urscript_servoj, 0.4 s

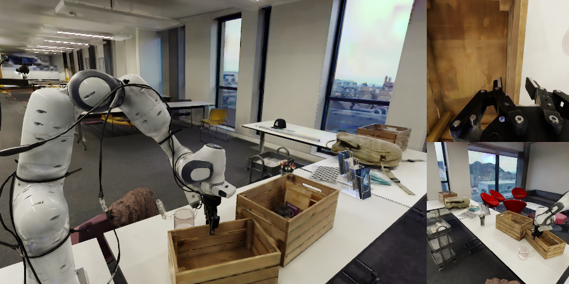R joints 2 13 -8 -132 4 144 11, 518 -54 122, -2 0 -100, 33 95 0, 47. Camera 22 -729 705, 57 78 -26, 81 -59 3
servoj([0.0399, 0.2241, -0.1441, -2.3062, 0.0744, 2.5131, 0.1855])
rq_move(120)

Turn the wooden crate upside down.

servoj([0.0364, 0.2535, -0.1411, -2.2892, 0.0800, 2.5375, 0.1818])
rq_move(254)
